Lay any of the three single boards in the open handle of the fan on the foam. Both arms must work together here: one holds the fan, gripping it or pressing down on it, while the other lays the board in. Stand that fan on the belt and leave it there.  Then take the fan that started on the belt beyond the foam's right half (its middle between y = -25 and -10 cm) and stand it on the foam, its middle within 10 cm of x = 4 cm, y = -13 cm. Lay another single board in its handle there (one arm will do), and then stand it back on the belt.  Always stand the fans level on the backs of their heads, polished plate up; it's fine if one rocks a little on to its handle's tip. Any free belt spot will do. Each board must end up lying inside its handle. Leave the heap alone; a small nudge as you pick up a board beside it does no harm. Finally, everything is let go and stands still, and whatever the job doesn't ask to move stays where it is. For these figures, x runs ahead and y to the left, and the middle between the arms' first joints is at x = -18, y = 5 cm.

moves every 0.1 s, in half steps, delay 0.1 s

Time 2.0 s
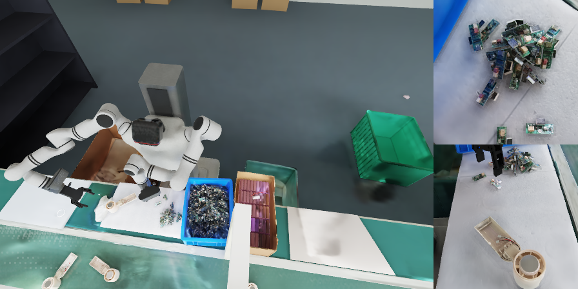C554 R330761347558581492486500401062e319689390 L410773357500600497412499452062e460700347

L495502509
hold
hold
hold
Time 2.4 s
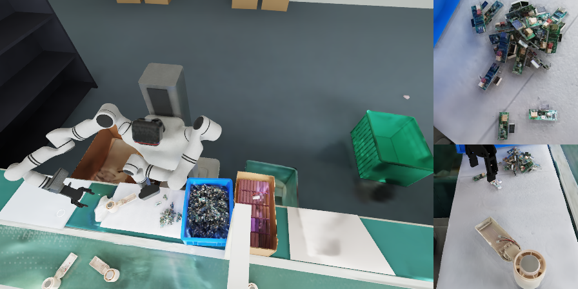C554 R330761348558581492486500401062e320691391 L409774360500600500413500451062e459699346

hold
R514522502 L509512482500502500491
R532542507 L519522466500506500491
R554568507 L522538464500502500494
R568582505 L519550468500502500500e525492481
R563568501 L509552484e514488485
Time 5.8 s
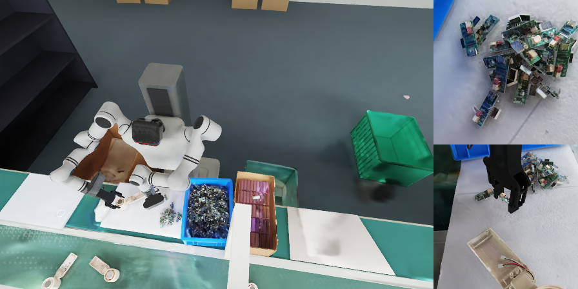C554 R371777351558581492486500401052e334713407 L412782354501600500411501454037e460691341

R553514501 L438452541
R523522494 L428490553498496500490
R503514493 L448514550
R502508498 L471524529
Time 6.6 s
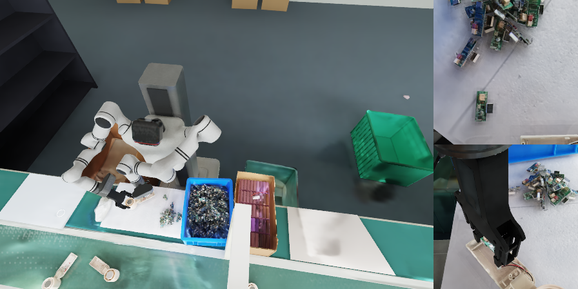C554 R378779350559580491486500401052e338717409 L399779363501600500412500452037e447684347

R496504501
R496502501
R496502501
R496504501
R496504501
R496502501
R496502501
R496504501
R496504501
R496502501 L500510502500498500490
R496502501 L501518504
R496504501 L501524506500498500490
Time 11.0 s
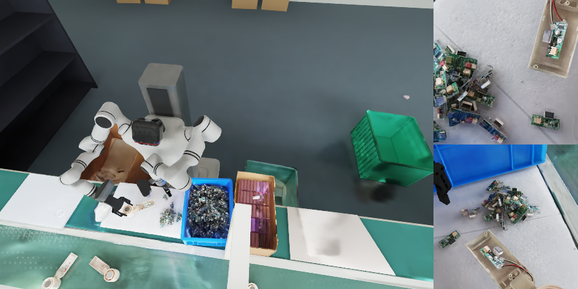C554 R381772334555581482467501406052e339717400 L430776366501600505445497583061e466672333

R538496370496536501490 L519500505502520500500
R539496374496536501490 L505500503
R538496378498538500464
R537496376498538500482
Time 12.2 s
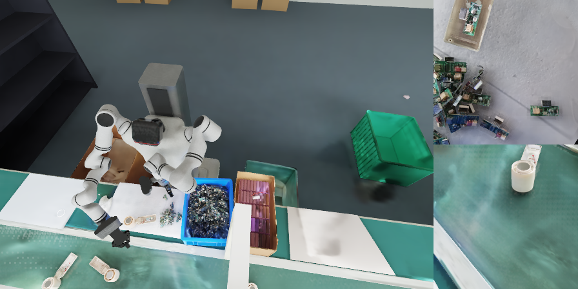C554 R392774292540581458426501432000e354717379 L433776367502600505456496590061e470675332

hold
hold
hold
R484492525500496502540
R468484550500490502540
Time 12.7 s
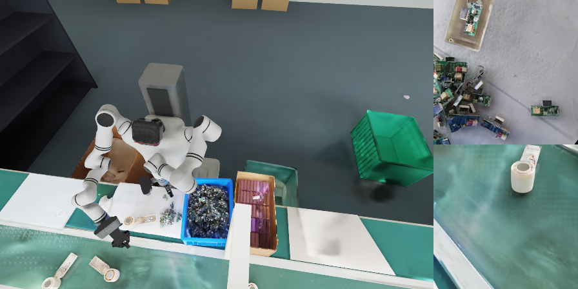C554 R392772294541581458427501431009e352718381 L433776367502600505456496590061e470676332

R448482578500484500540
R435476594500480500533
R430476601502480500520
R432474601500480502509
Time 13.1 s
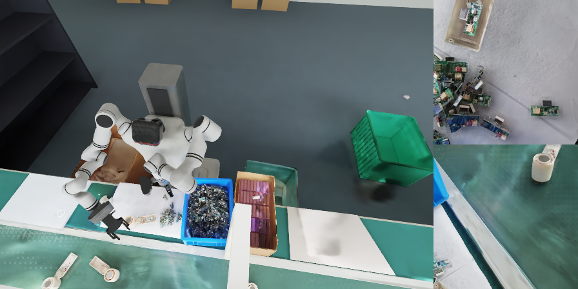C554 R381767312547581464439500421060e344717391 L433776367502600505456496590061e470676332

R434474601500480502500
R434474599502480500500
R447480578502484500500
R460484560500490502500
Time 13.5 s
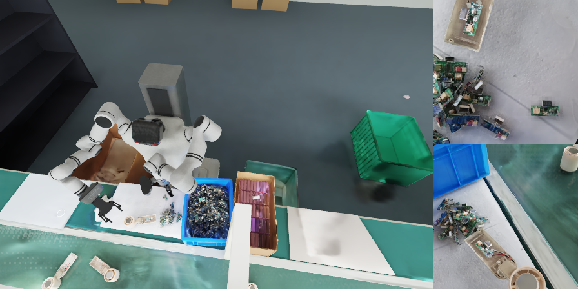C554 R370762329551581470450500414061e336714401 L433776367502600505456496590061e470676332

R481492530
R493500509
hold
hold
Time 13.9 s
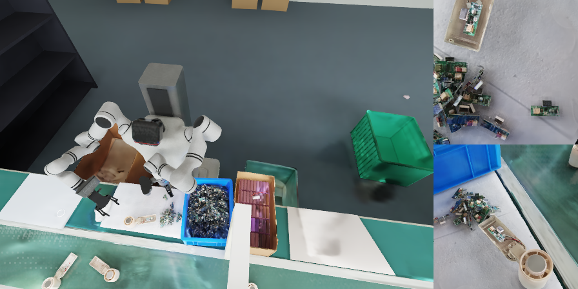C554 R366761334551581472452499412061e333713405 L433776367502600505456496590061e470676332

R514522489502494500500
R529544479500490500500
R546564464500486498500
R556580458500482498500
R553562465500486500500
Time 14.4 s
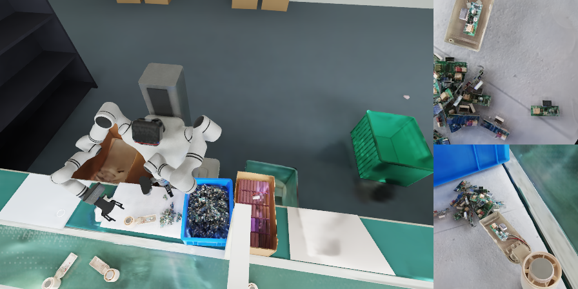C554 R373774328554581478462500408061e337715399 L433776367502600505456496590061e470676332

R545542476500492500500
R537526481
R536518486
R532510488
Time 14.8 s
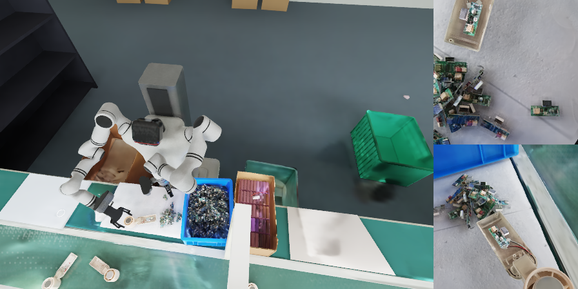C554 R381780324555581480465500406061e342717394 L433776367502600505456496590061e470676332

R525506492
R513502496
R506500497
R502500500500500500460
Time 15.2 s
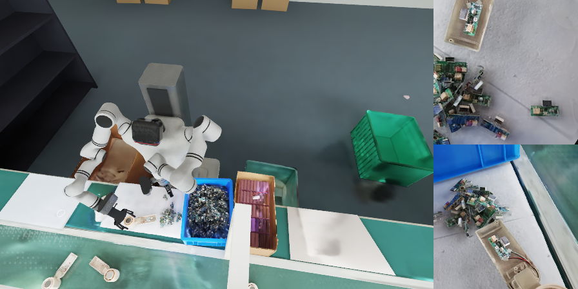C554 R384781324555581480465500406061e343718393 L433776367502600505456496590061e470676332

R502500500500500500460
R502500500500500500460
R502500500500500500460
R502500500500500500460
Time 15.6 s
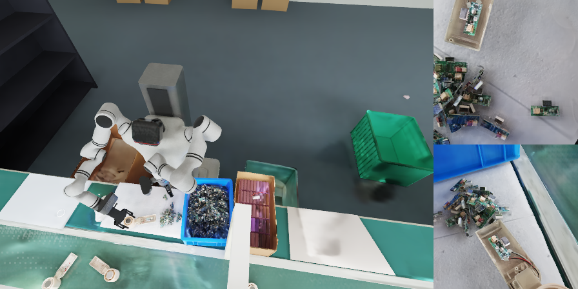C554 R384781324555581480465500406052e343718393 L433776367502600505456496590061e470676332

hold
R502472498
R501446496
R510442454498516500490
R520454415500532500490
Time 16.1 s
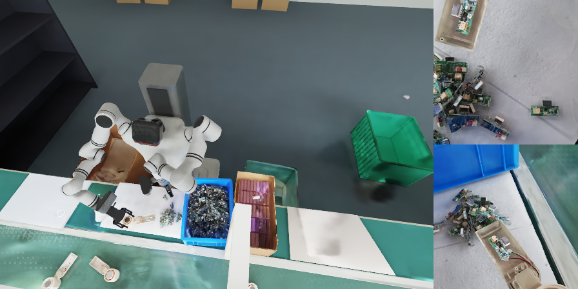C554 R385773320554581478460501408052e344717390 L433776367502600505456496590061e470676332

R533472387496538501490
R536488378496542501490
R538498380498542500490
R540496379498540500490
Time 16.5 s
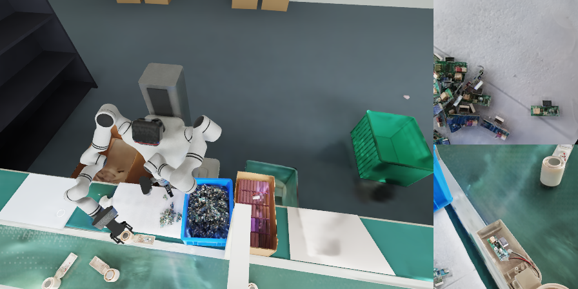C554 R390770299545581463436501423052e350716381 L433776367502600505456496590061e470676332

R534524405498532500490
R526550429496526501490
R514572465500514500490e521500490
R512574486e505498493
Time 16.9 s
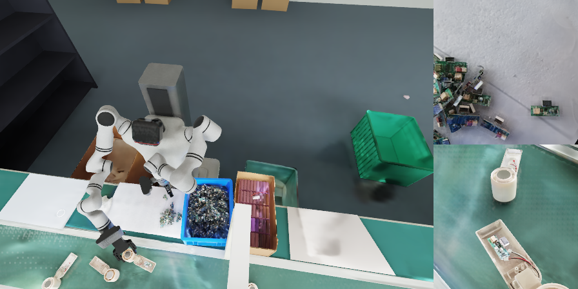C554 R396780281535581453420500440052e359716373 L433776367502600505456496590061e470676332

R497552494
R497530494
R503512495
hold
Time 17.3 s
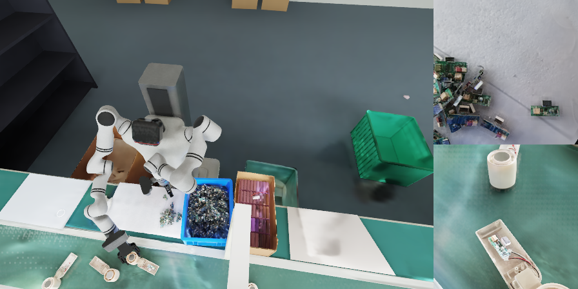C554 R396788281535581453420500440052e360715372 L433776367502600505456496590061e470676332

R502496498498500500514
R500496498498500500510
R500500500500500500509e487494498
Re487494498
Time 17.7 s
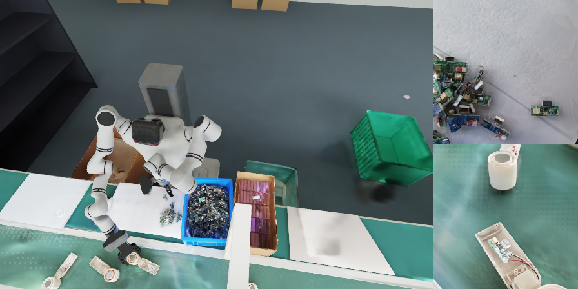C554 R397788281536581453420500440061e360715372 L433776367502600505456496590061e470676332

R493498497
hold
hold
hold
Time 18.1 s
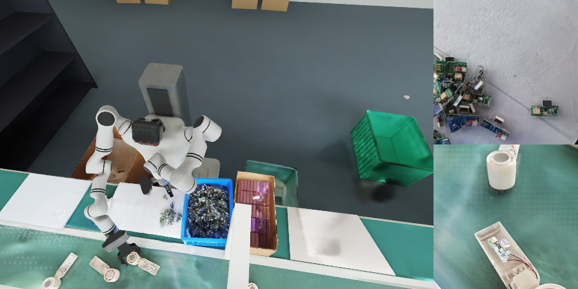C554 R396788281535581453420500440061e359715372 L433776367502600505456496590061e470676332

hold
hold
hold
hold
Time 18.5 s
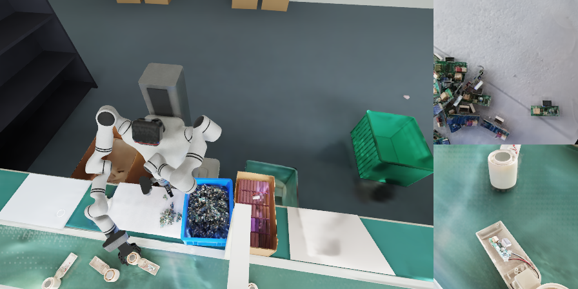C554 R396788281535581453420500440061e358715373 L433776367502600505456496590061e469677333

R493488507 L474522492492502501492
R488478514 L450542482486502502492
R478470526 L452554490490504504495
R473462533 L467560496
R442458530498508498500e448502541 L486546498e496544515
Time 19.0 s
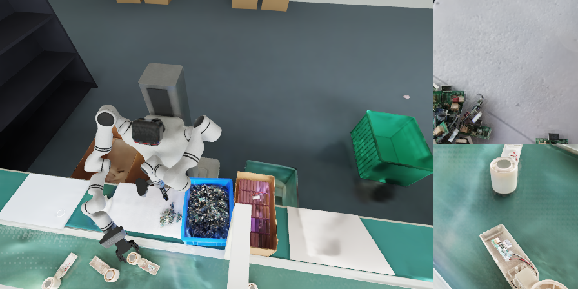C554 R394780285536580452420500440061e354716378 L424786363500600498457502590054e464681336

R415460525493516497500e443504557 L498530500e508536509
R387470517487526494500 L504518501
R380476511482534489500 L502512500
R398486507486530490500 L500504500498500500460
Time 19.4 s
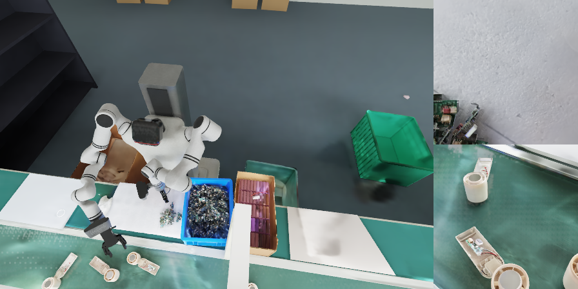C554 R377773287532575442413499451061e346717387 L424790362500600498457501590054e464686337

R426490505491522493500 L500500500498500500460
R468494501493510497500 L500498502500502500460
R490500502 L500500500500500500464e504508501
L500500500500500500464e504508501
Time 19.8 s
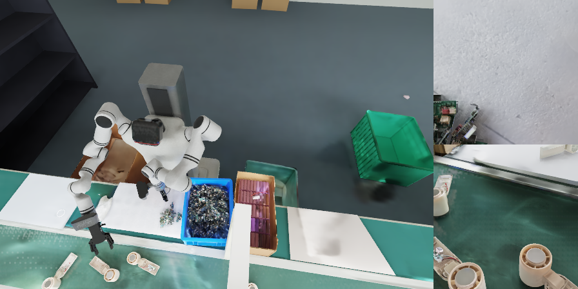C554 R364771288526569433407500463061e345719396 L424790362500600498457502590037e464687338

L502500502500500500464
hold
hold
hold
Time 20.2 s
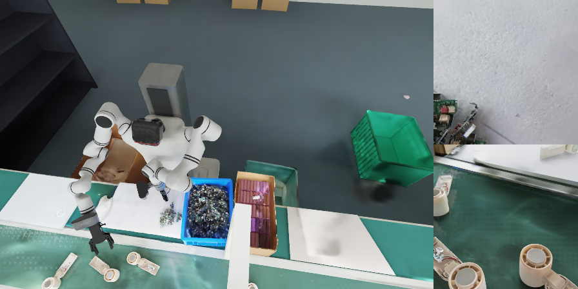C554 R365771288527569433407500463061e346720395 L424790362500600498457502590037e465686337

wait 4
R508514474500504500500 L500474498
R517528448500508500500 L501450496
R533538423500512500500 L505442483500514500490
R539544408500516500500 L508444476500528498490
R535532423498512500500 L508462476500546498490
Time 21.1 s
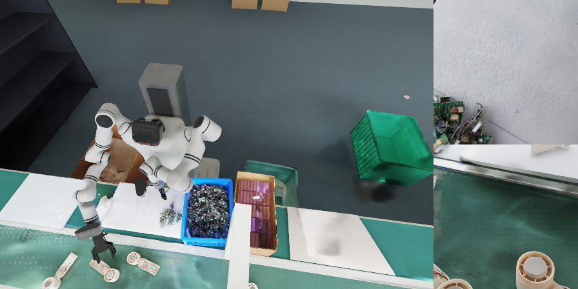C554 R368779277521570432404500471061e351720387 L424781361500600499465501594037e466682335

R528518440498506500500 L507482481500562500490
R516514453e508476452 L507492481500564500490
R515506457e502472455 L506494479500564500490e519494493
R504498465 L506494477502564500490e523498492
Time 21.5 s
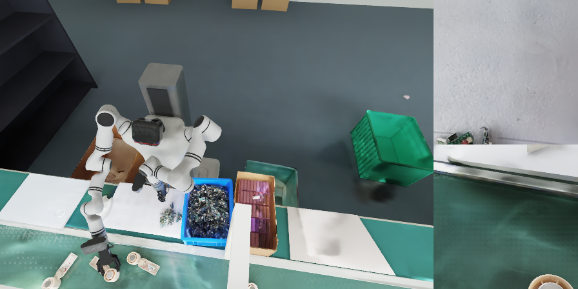C554 R373785265518570431403501475061e357716375 L426777357499600499517501599037e469676333

R502498475 L510496476502562500490
R500498488 L507496481500546500490
R495496497 L506498487500532500490
R494496499498502500460 L503500493502516500490
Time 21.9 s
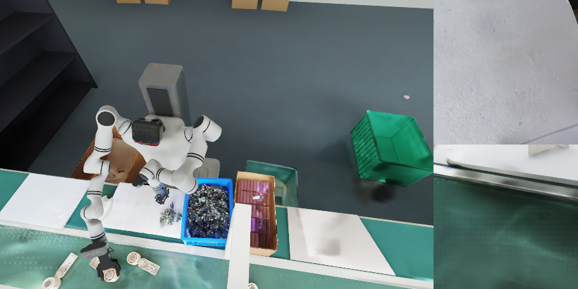C554 R374784262518570431403500475061e357714372 L427776353499600500553501585037e472675332

R494498499500502500460 L501500496
R496500501500500500460e487494498
R498500500500500500460e487494498
R494500499500502500460
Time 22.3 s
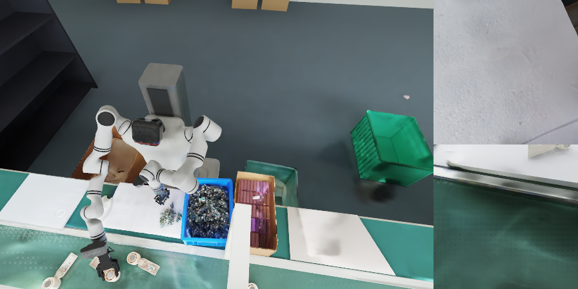C554 R374784262518569430403500475052e357714372 L427776352500600500553500585037e472675331

hold
hold
hold
hold
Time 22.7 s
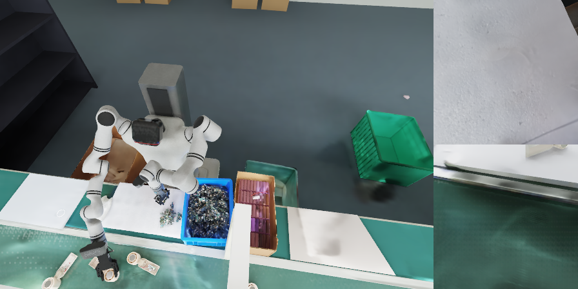C554 R373784262518569430403500476052e356714372 L427776352500600500553500585037e472675331

R500472512
R498446523
R501446553499482504490
R510462583501464504490
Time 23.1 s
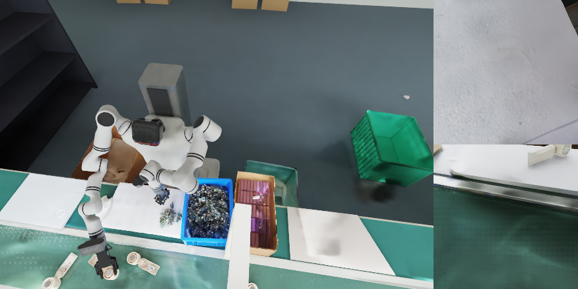C554 R376775267522568430405499470052e351715378 L427776352500600500553500585037e472675331

R518484606504456499490
R522496614502454500490
R527502619502454500490
R529502621502456500490
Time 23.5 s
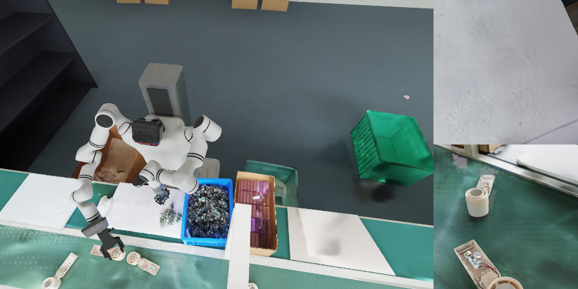C554 R382772290544569443421499438052e340714390 L427776352500600500553500585037e472675331

R529502621502456500490
R529504621502454500490
R529502621502454500490
R531502620502454500490
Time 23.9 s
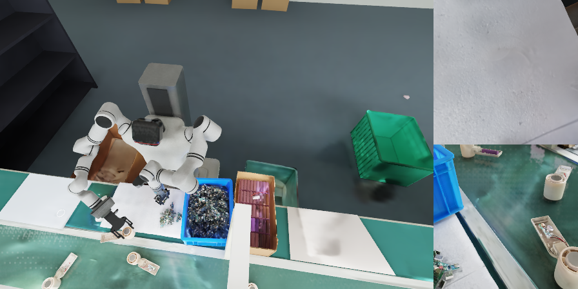C554 R388772312559569459444499417052e335713399 L427776352500600500553500585037e472675331

R531502622502452500490
R531500622502452500490
R531500622502454500490 Le504510501
R529500623502454500490 Le504510501
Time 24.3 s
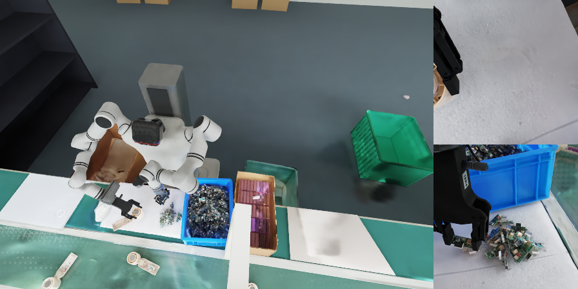C554 R396772340570569485480499402052e331711404 L427776352499600500553500585037e473675331

R529502621502450500490 L502502502
R528502617502448500490e504504499
R525508595502460500490e509508505
R523514577500472500490
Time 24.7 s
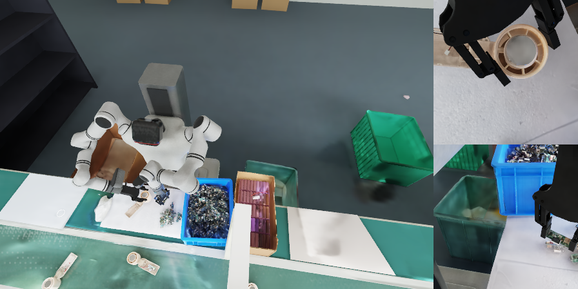C554 R402773363571569510515500401052e331710406 L427776352500600500553500585037e473676331

R514520544500486500490
R505524517
R502516502
R504504501
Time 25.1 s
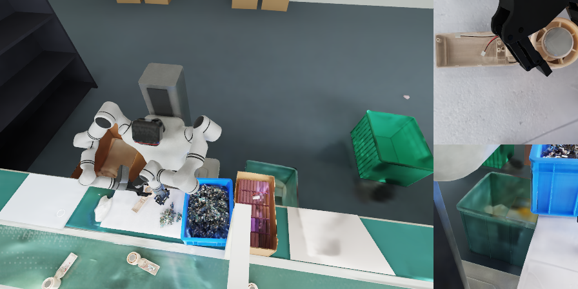C554 R403777369570570515521500402052e332712408 L427776352500600500553500585037e473676331

R502500500500500500514
R502500500500500500511
R502500500500500500509
hold
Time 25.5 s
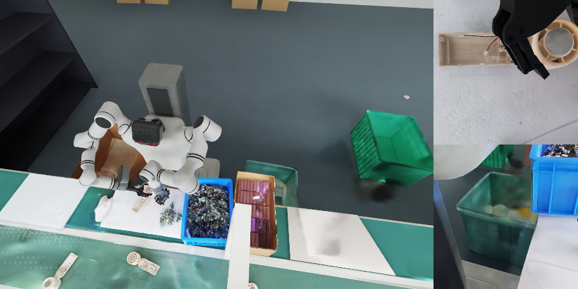C554 R403777369570570515521500402061e332712408 L427776352500600500553500585037e473676331

hold
hold
R491490497
R481482497
R466470494
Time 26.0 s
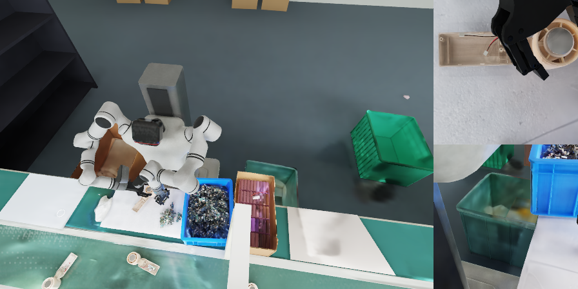C554 R402775369571569515521500402061e331711407 L427776352500600500553500585037e473676332

R458462493
R441478478 L467500500499500504490
R431498463 L435500499499500508490
R417504455 L396500496500502512490
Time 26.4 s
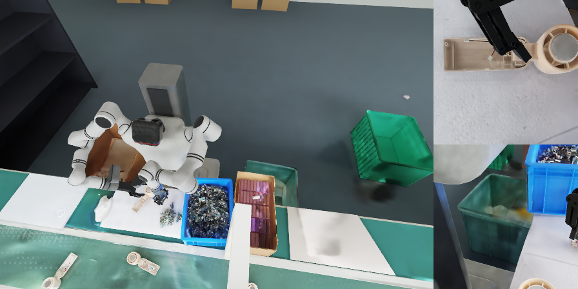C554 R391772364570569515521500402061e328706403 L421776352497600500553502585037e469677333

R409502455 L377500495500502514490
R405502457 L373500495501500516490
R412500458 L380502496500502514490
R428498472 L413512493502502510490
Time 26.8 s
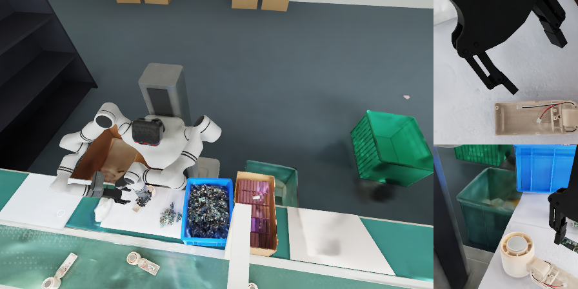C554 R372773356570569515521500402061e326702394 L395776348486599499553508584037e458679338

R444498481 L446522493501500506490
R470498491 L479514496
R491496497 L492502503
L498500500
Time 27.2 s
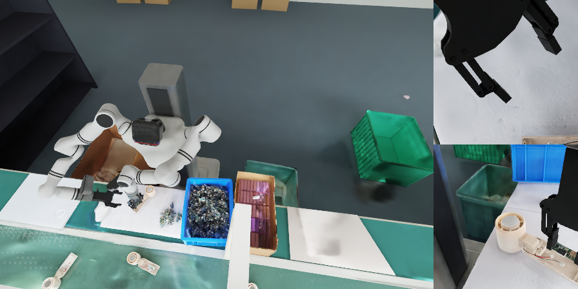C554 R366773353570570515521500402061e326699387 L389778348484599500553509584037e453681342

hold
hold
L497500496493498505490
L499502492486496511490
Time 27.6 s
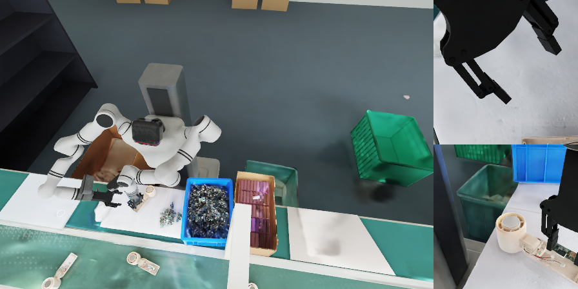C554 R365773353570570515521500402061e326699387 L389778348483599499552510585037e453681342

L497512494491498506490
L494520499
L497518505
L499514504e492492503
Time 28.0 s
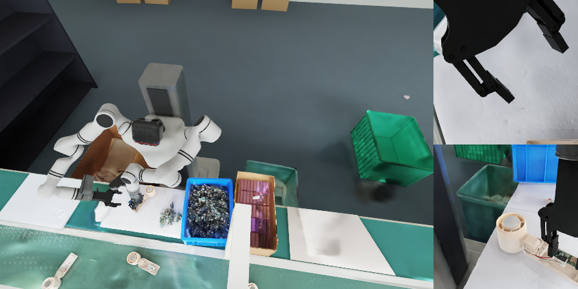C554 R365773354570570515521500402061e326699387 L388781348480598494551516585037e453682342

L502508498498500500514e494486499
L497498496498500502506
L499496496
L501498494
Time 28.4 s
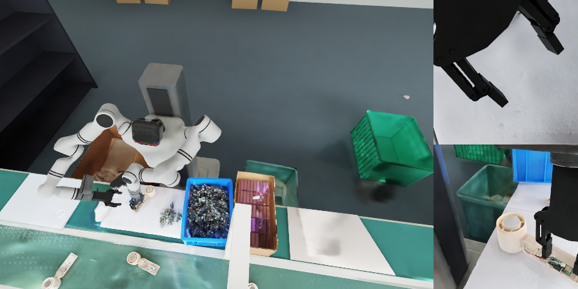C554 R365773354570570515521500402061e326699388 L388782348479598494551516584043e453681342

L501500496
hold
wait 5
L508478497
L517456495
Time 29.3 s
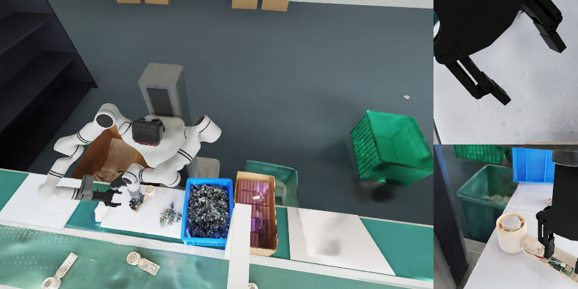C554 R365773354570570515521500402061e325699389 L389781348479598494551516584043e457680339

R523502516 L557458492506496509519
R544504533 L596470492509494519519
R575508546 L615480482509492519512
R598510550 L607480484509492519500
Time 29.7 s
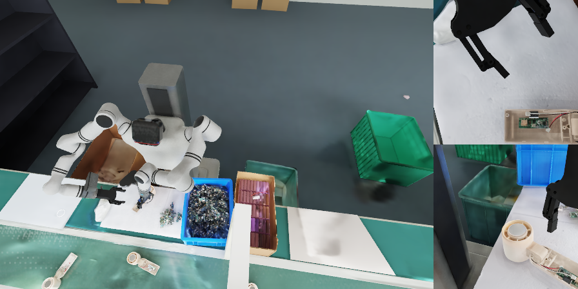C554 R372773358570570515521500402061e325701395 L402775348471596498549516586060e471676333

R605512553 L584484492509494515500
R598512548 L564488495506494511500e605516506
R578510531 L529494501501498506500e556520509
R560512516 L511502502
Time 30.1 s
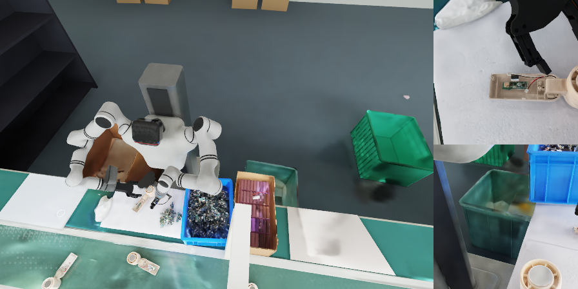C554 R394774369570570515521501402061e329708407 L418772347462593502544516588061e496677330

R548514508 L495498505
R544516507 L497498507
R533514502 L499498504
R525512502 L499498504
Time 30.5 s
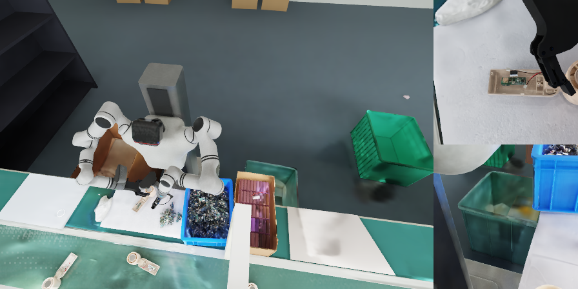C554 R402777370570570515521500402061e332711408 L418772348462592502544516588061e497678331

R514506500
R508502499
R504500497500500500460 Le503512504
R502500498500500500460 Le503512504
